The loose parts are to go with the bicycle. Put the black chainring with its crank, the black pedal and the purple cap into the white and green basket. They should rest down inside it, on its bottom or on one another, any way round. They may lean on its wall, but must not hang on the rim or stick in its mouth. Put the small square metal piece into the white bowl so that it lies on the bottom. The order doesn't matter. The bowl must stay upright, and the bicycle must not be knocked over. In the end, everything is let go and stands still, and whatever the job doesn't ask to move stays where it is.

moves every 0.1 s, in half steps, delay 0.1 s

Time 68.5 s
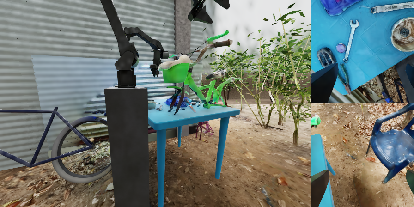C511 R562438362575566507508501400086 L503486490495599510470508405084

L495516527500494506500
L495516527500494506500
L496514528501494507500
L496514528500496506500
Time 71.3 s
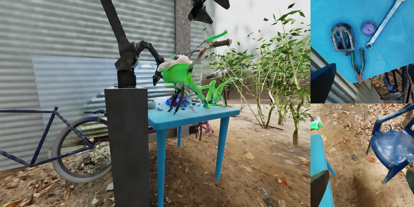C511 R562438362575566507508501400086 L499506525472596504489501401083

L496516523
L496516523500496503500
L496518523
L494520522498496504500
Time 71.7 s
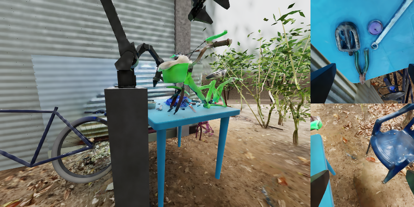C511 R562438362575566507508501400086 L498510529470595504492501400083

L495520521
L495518521500496503500
L494520520
L494522522501496504500
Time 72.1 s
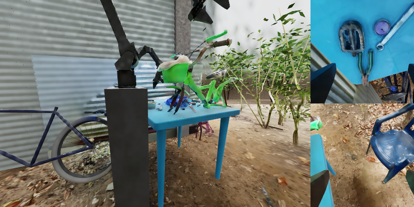C511 R562438362575566507508501400086 L497514533468595502494500400083

L495520521
L495520518500498503500
L494522517
L492524518500498503500
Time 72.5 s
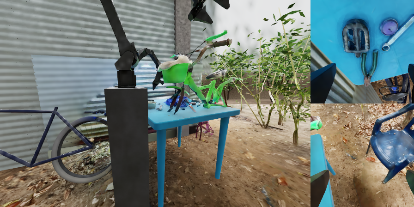C511 R562438362575566507508501400086 L496518537466594502496500400083

L492526515500496503500
L494524514
L494522514500498503500
L494518514
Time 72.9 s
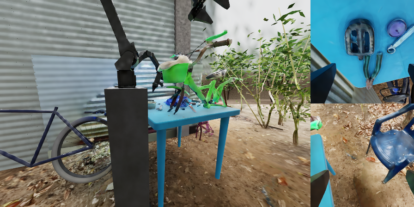C511 R562438362575566507508501400086 L494523539464593501497500400083

L495516513
L495516513500498500500
L497510508
L498508504
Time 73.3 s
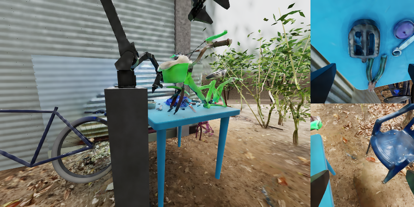C511 R562438362575566507508501400086 L493526542464593500498500400083

L497512503
L497516503
L497514503500498503500
L497512503
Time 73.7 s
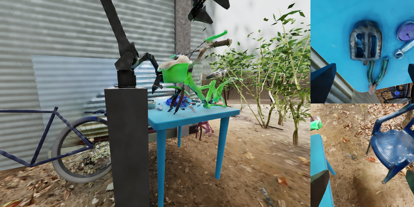C511 R562438362575566507508501400086 L493528542464593500499500400083

L498510504
L497508503
L498508504
L497510503
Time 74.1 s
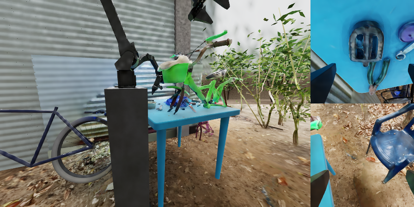C511 R562438362575566507508501400086 L492530542463593500499499400083

L498508504
L499508501
L497508503
L499510501
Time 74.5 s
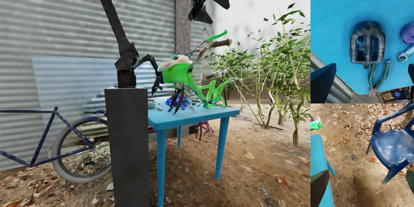C511 R562438362575566507508501400086 L492532543463593500500500400083

L499510501
L497510503
L499506501
hold
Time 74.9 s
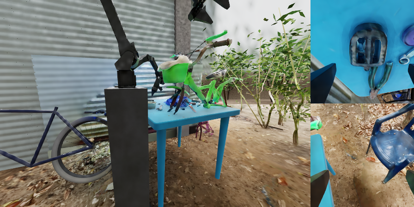C511 R562438362575566507508501400086 L492533543463593500500500400083

hold
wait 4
L496512501
L490522501
L487528498499504501500
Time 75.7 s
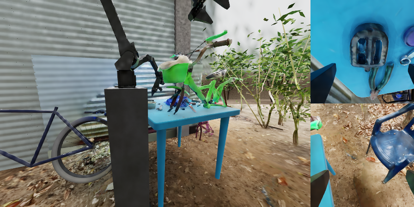C511 R562438362575566507508501400086 L491535543463593500500500400083

L492526500
L493520501
L493520498
L494520500
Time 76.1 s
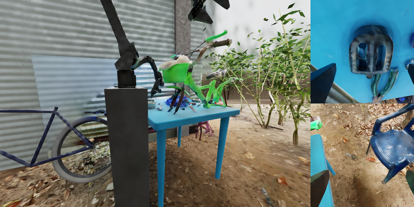C511 R562438362575566507508501400086 L489540543463593500498499400083

L494518500
L499516501501502499500
L496514498
L496514498
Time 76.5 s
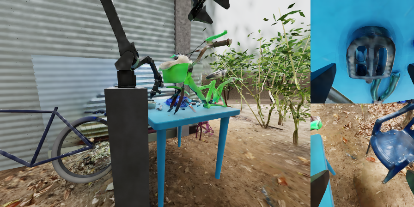C511 R562438362575566507508501400086 L488543543463593501497500400083

L497512500
L497510500
L497508500
L497506500
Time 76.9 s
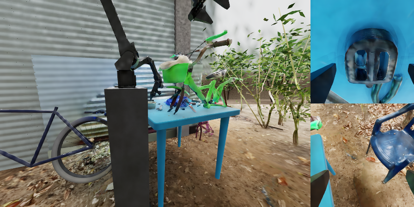C511 R562438362575566507508501400086 L488545543463593501497500400083

L497508500
L497510500
L500510500
L499510501
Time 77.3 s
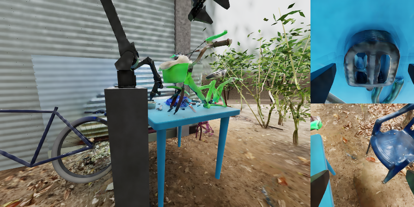C511 R562438362575566507508501400086 L487546543463593501497500400083

L499510501
L499508501
L497508500
L497510500
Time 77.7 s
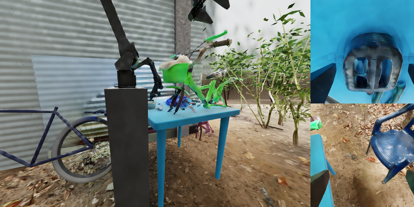C511 R562438362575566507508501400086 L487548543463593501497500400083

L499506499499500501460
L500502500500500500460
L500500500500500500460
L500502500500500500460
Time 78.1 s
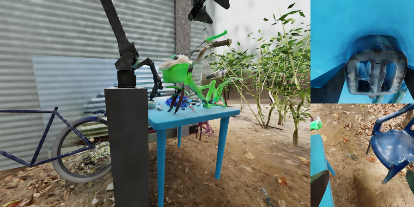C511 R562438362575566507508501400086 L487549543463593501497500400059

L500500500500500500460
L500500500500500500460
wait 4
L500474500
L500450500
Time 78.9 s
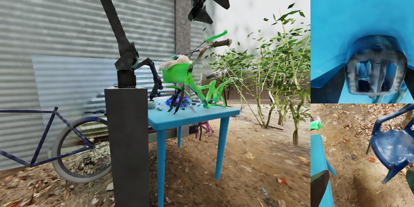C511 R562438362575566507508501400086 L487549543463593501497500400059

L506420492
L511402482500502497490
L517394465500504492490
L520394451500502489490
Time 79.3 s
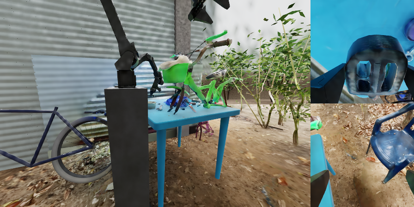C511 R562438362575566507508501400086 L489532542464593502496500400059

L522402439502502487490
L522406430501504486490
L521414420501506483490
L523416416502504482490
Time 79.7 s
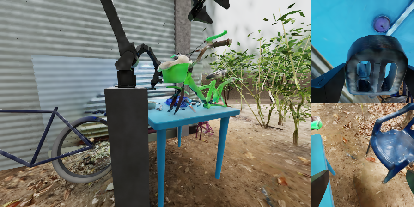C511 R562438362575566507508501400086 L493513530473596504493502400059

L520424410502506482490
L522426406502508479490
L519430403502508476490
L522432403504508475490
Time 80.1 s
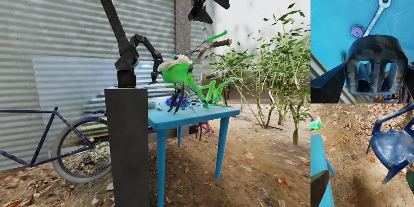C511 R562438362575566507508501400086 L498497512486599506489505401059

L528432403504510472490
L530430406504512469490
L537424414505514468490
L544422418504514466490
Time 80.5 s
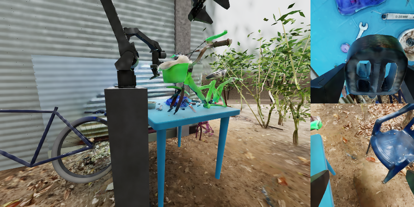C511 R562438362575566507508501400086 L504483494507599510484511402059

L547416424504514466490
L548414425503512465490
L548410428501512466490
L545410428500512467490
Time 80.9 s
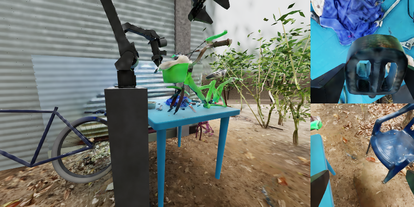C511 R562438362575566507508501400086 L513466479530595511478519404059

L542410428497512470490
L540412425495512472490
L537414419492512474490
L536418418490512477490
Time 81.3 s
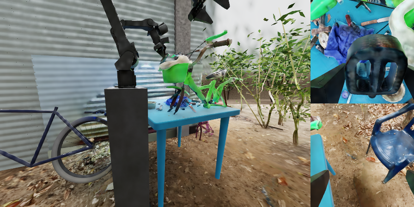C511 R562438362575566507508501400086 L523449464550586506474522406059

L525448439491508487490
L514478462494504497490
L509490475496502501490
L508490473
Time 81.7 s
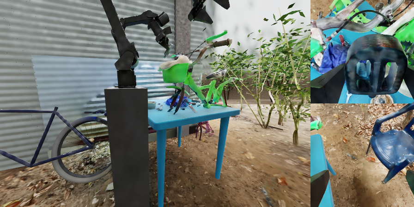C511 R562438362575566507508501400086 L527440453556583499471519406059

L510488472496502498490
L508488473496502498490
L508490473494504500490
L508492473
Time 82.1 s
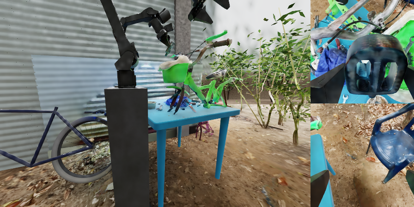C511 R562438362575566507508501400086 L529438448557582497470517406059

L508500473497502503490
L507508475497502506490
L507514475497500508490
L508514476497500508490
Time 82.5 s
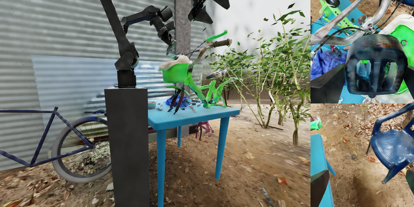C511 R562438362575566507508501400086 L531438442554584494468514406059

L508514473497500508490
L508514476497502508490
L507514475497502508490
L506510478497500508490
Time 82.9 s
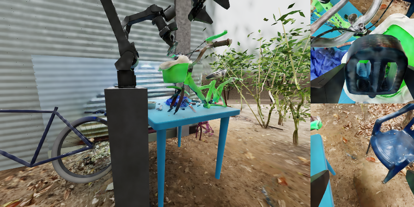C511 R562438362575566507508501400086 L532441438549587493467511406059

L505516479498500510490
L503522483500500511490
L502524485501500510490
L502524485501500510490
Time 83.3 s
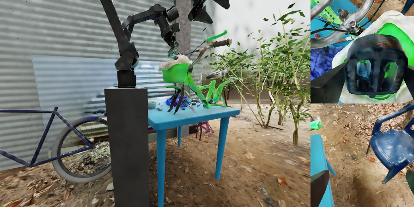C511 R562438362575566507508501400086 L533445434543590492466508406059

L502524485501498510490
L502526485500498511490
L505526485500500511490
L503518489500500508490
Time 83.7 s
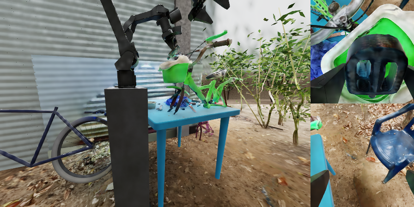C511 R562438362575566507508501400086 L534450431537593493466506406059

L500518492501500507490
L500524492503498509490
L500528492502498511490
L500528492502498511490
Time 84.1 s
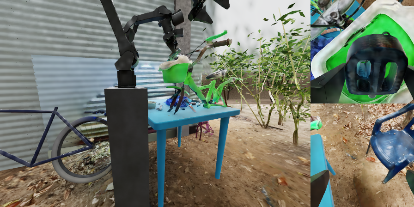C511 R562438362575566507508501400086 L534455429531595494466505406059

L500528492502500511490
L500530492502500511490
L499528490501500510490
L500518494501498507490
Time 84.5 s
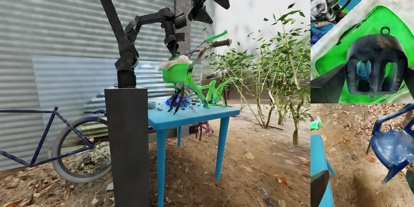C511 R562438362575566507508501400086 L534461427523597496466504406059

L502520496501498507490
L502526496501500507490
L502530496503500509490
L500528497503500509490
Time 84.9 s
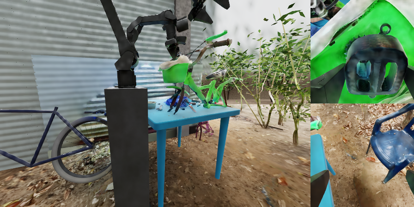C511 R562438362575566507508501400086 L534465426518598497467503406059

L500526497503500506490
L500520497501500504490
L500520500
L501518499500500503490
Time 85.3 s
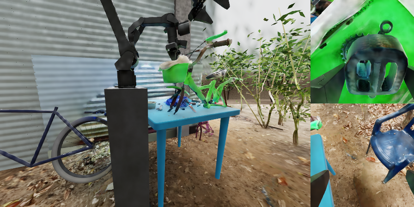C511 R562438362575566507508501400086 L534470425514599498466503406059

L500518500
L500516500501500501490
L501514499501500501490
L501514499
